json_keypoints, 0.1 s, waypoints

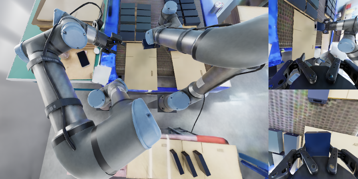R 531 -142 221, 6 9 -99, -98 -20 -7, 77. L 318 117 414, 12 -70 -71, 12 -70 71, 88. Camera -57 19 911, 22 1 -98, 3 -100 0
{"right": {"points": [524.1, -153.2, 340.0, 578.5, -132.2, 224.3, 483.3, -151.8, 217.0]}, "left": {"points": [303.3, 200.2, 498.3, 324.5, 79.1, 451.7, 311.9, 153.9, 375.5]}}

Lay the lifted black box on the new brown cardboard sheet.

{"right": {"points": [564.4, -138.3, 309.5, 593.1, -139.1, 189.6, 535.9, -138.5, 189.5]}, "left": {"points": [304.1, 199.4, 500.0, 325.5, 79.1, 451.6, 312.2, 154.6, 376.8]}}
